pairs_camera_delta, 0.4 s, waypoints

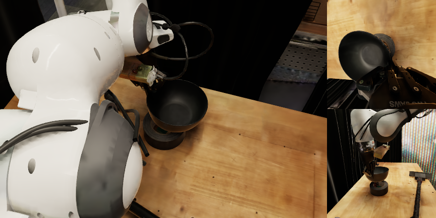R -36 -44 918, 16 67 72, -89 -22 40, 5. Camera 834, 0 -61 -79

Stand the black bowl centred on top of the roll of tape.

position x=-27 y=+7 z=+2 rotation rx=+0.2 ry=+1.9 rz=+0.0 grip=-5
